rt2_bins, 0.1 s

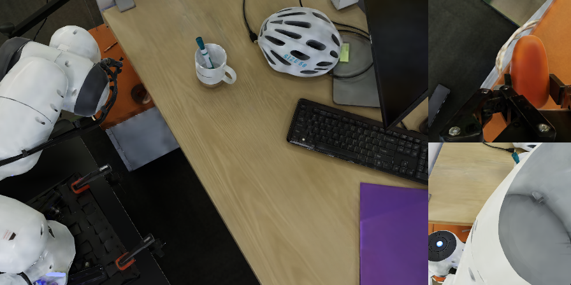R 305 544 -181, -8 26 -96, 87 49 6, 48. Camera 235 -329 1167, 21 30 -93, 82 -57 0

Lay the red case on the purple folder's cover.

0 130 113 140 124 131 123 232
